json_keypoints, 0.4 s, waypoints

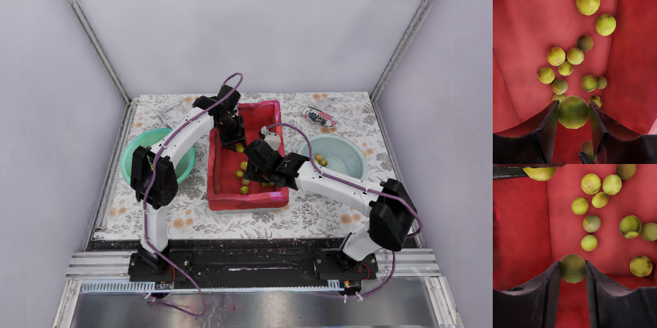R 262 4 164, 60 30 -74, 0 -93 -37, 28. L 370 40 164, 25 -33 -91, 2 -94 35, 33. Camera -167 17 956, 50 0 -86, -1 -100 -1
{"right": {"points": [190.0, -31.9, 252.9, 261.9, 26.2, 172.8, 262.1, -18.3, 155.0]}, "left": {"points": [339.4, 79.2, 272.8, 370.2, 14.6, 172.9, 369.0, 64.7, 154.4]}}

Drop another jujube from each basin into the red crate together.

{"right": {"points": [193.1, -29.7, 251.6, 268.9, 22.3, 172.4, 268.8, -11.1, 158.6]}, "left": {"points": [337.4, 71.8, 273.6, 368.6, 10.3, 173.3, 367.9, 48.0, 158.2]}}
